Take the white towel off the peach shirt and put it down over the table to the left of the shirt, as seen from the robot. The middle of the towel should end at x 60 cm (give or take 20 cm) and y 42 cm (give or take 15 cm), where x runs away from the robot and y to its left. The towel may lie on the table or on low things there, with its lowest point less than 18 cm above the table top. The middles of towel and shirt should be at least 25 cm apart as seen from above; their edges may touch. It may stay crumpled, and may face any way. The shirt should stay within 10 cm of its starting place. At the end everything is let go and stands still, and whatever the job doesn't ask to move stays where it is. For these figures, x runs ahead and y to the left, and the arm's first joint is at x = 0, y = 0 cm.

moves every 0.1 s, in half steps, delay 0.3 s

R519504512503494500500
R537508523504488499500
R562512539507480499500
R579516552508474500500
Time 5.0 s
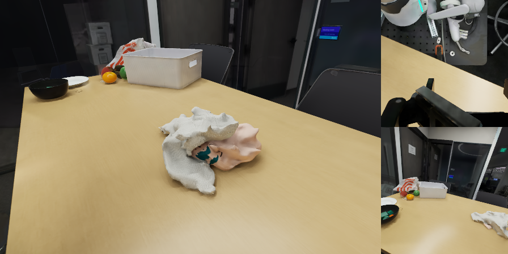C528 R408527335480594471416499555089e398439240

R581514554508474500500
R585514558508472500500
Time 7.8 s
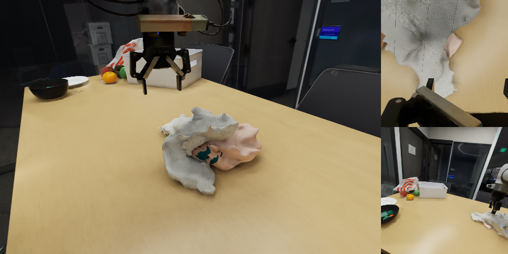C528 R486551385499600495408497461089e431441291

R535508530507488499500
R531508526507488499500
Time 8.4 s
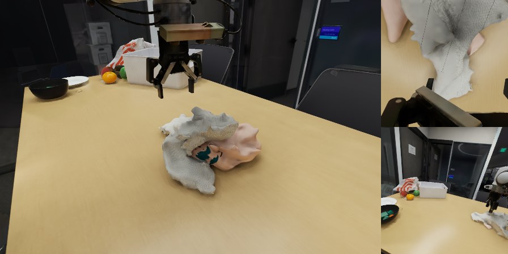C528 R493555389500600497412498453089e435444296

R524506521506492500500
R519502518506494500500
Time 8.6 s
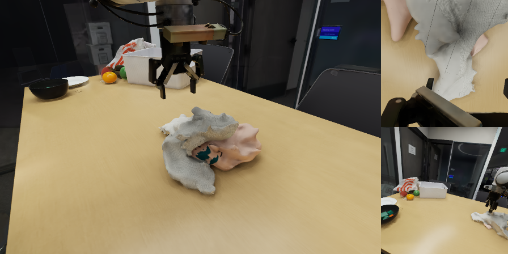C528 R494555390500600497413499451089e436445297

R515500516506496500500
R512498513506498500500
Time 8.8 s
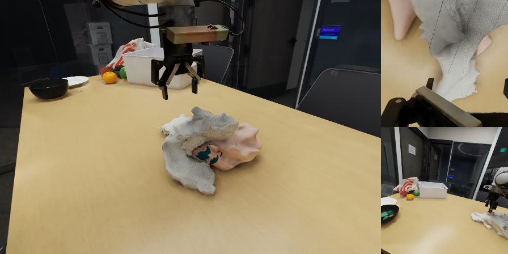C528 R496556391500600497414499450089e437445298

R511496512506498500500
R511496512506498500500
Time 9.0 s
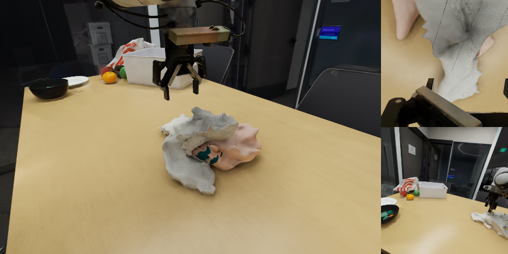C528 R496557391500600497414499449089e437446298

R509496510
R508498509
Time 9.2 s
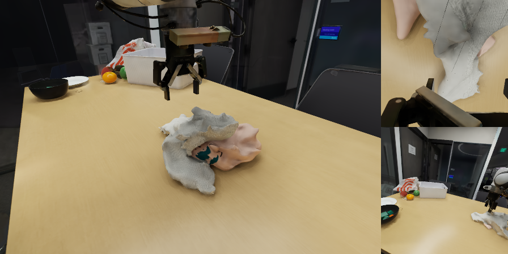C528 R496557391500600497414499449089e437446298

R504500507
R501502504
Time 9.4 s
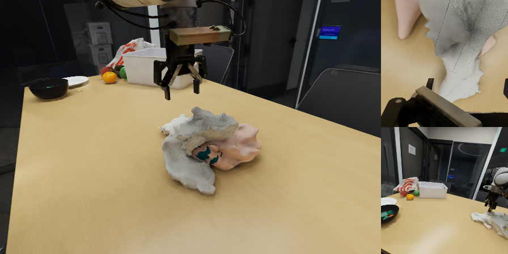C528 R497556392500600499414500449089e437446298

hold
hold
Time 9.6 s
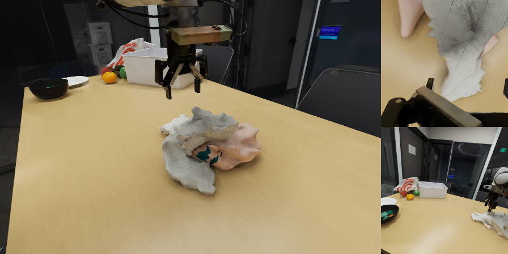C528 R498556392500600500414500449089e437446298

hold
hold
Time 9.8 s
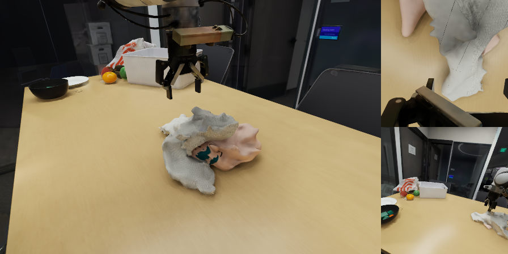C528 R498556393500600500414500448089e438446298

hold
R486514502
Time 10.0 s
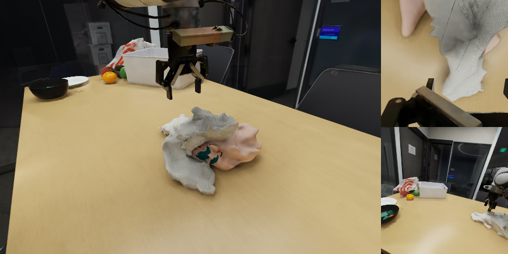C528 R498556393500600500414500448089e438446299

R473532503500498500500
R469560501
R469582498500496500500
R478596493
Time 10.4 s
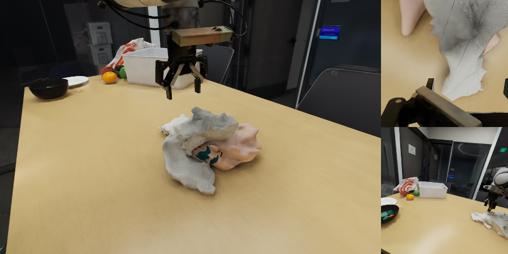C528 R497557394500600500415500448089e438446299

R485602492
R491594490
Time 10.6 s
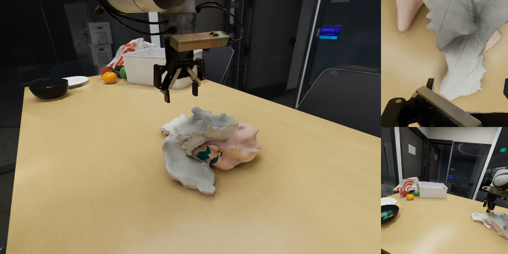C528 R495562394500600501415500447089e438447300

R493586493
R495570491
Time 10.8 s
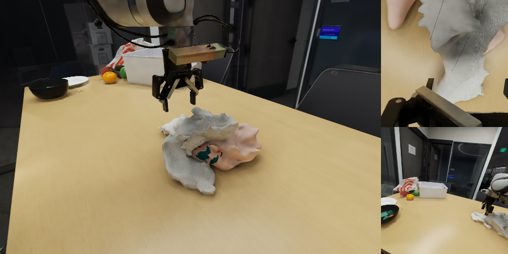C528 R494570394499600501416500446089e440449303

R496558493
R496544493
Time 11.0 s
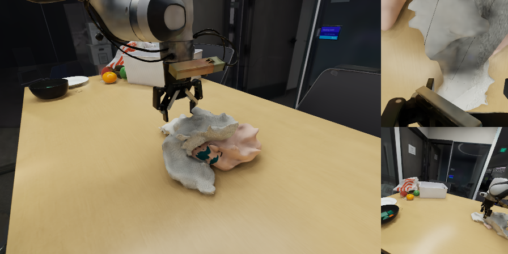C528 R493577394499600501416500446089e441451305

R498536491
R498526491
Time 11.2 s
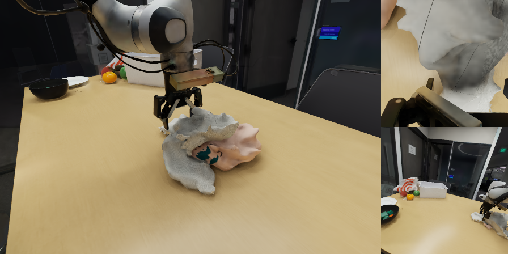C528 R493582394499600501416499446089e443453307

R498518491
R498512491497500497460
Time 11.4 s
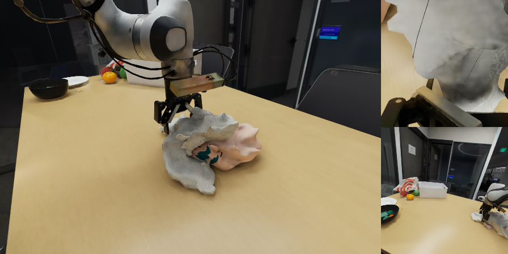C528 R493585394499600501416499446089e443454308

R498508491497498497460
R496506490497498497460
